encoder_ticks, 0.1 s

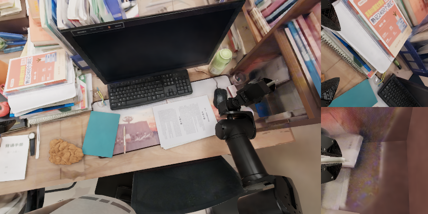R joints -35 -41 54 -63 -65 -24 -63, 600 -558 173, 61 -78 -16, -79 -62 -1, 11. L joints 30 28 46 -146 -30 74 -94, 267 445 234, 50 -22 -83, -38 -92 2, 92. Camera 250 -125 780, 25 4 -97, 18 -98 1
1652,1581,2665,1334,1307,1776,1337,11,2389,2362,2569,389,1709,2894,980,92

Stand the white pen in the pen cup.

1667,1629,2644,1406,1336,1757,1371,0,2389,2362,2569,389,1709,2894,980,92
